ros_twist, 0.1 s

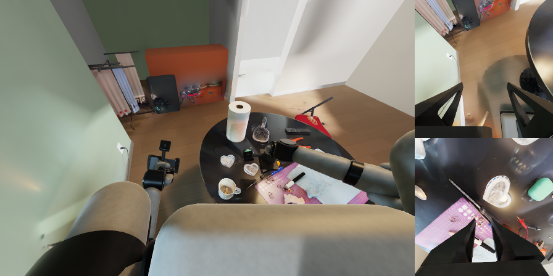R 425 -204 78, 0 0 -100, 99 -14 0, 30. L 457 269 105, 76 14 -64, 0 -98 -21, 89. Base. Camera 62 61 668, 70 1 -72, 1 -100 -1

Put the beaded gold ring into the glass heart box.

right_twist: {linear: {x: -0.076, y: -0.177, z: 0.006}, angular: {x: 0.02, y: -0.03, z: -1.06}}
right_gripper: {position: 0.029}
left_twist: {linear: {x: 0.000, y: 0.000, z: 0.000}, angular: {x: 0.00, y: 0.00, z: 0.00}}
left_gripper: {position: 0.089}
cmd_vel: {linear: {x: 0.000, y: 0.000}, angular: {z: 0.00}}
